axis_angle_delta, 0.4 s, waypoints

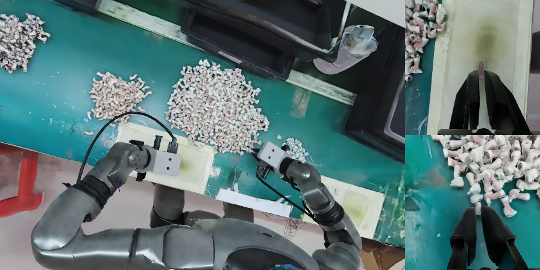R 198 -71 9, 14 52 -84, 97 -26 1, 7. L 113 184 41, 5 -55 -84, -100 -7 -1, 7. Camera 162 241 735, 6 -20 -98, 27 -94 20

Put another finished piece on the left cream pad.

right position: 0.0 -0.2 0.8; rotation: -0.95 -0.03 -0.31 0.6; gripper: 0.2
left position: 0.0 0.0 0.0; gripper: 0.1
